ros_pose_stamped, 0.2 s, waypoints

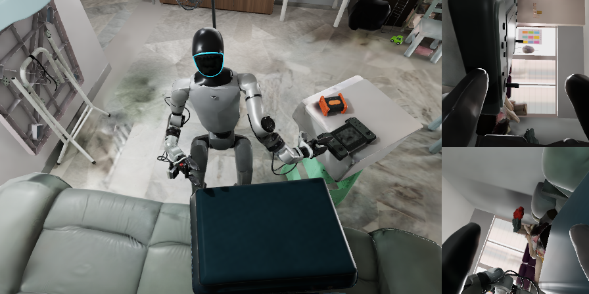R 319 -73 870, 78 57 24, 29 0 -96, 78. L 191 464 902, -35 94 2, 2 -1 100, 61. Camera 768 18 1760, -55 0 -83, 1 100 0
right_pose: {position: {x: 0.3193, y: -0.0734, z: 0.8696}, orientation: {x: -0.570, y: 0.231, z: -0.417, w: 0.669}}
right_gripper: {position: 0.0777}
left_pose: {position: {x: 0.1906, y: 0.4644, z: 0.9021}, orientation: {x: 0.122, y: -0.691, z: -0.700, w: 0.133}}
left_gripper: {position: 0.0607}

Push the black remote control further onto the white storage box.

right_pose: {position: {x: 0.3193, y: -0.0733, z: 0.8696}, orientation: {x: -0.570, y: 0.230, z: -0.417, w: 0.670}}
right_gripper: {position: 0.0776}
left_pose: {position: {x: 0.1804, y: 0.4915, z: 0.9086}, orientation: {x: 0.112, y: -0.687, z: -0.708, w: 0.118}}
left_gripper: {position: 0.0599}
